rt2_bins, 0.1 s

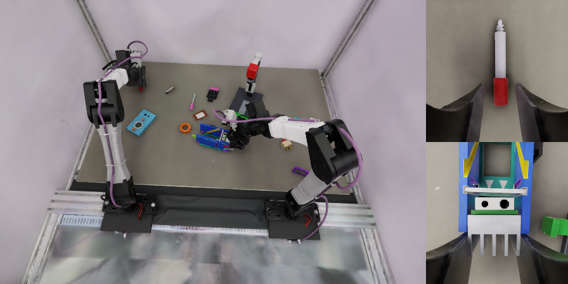R 276 -76 51, 15 68 -72, 98 -22 -1, 49. L 596 384 28, 69 -2 -73, -2 -100 1, 40. Camera -192 -1 869, 49 1 -87, 4 -100 2

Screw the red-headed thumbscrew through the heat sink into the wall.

0 128 128 128 128 128 128 155 128 128 127 128 128 128 139
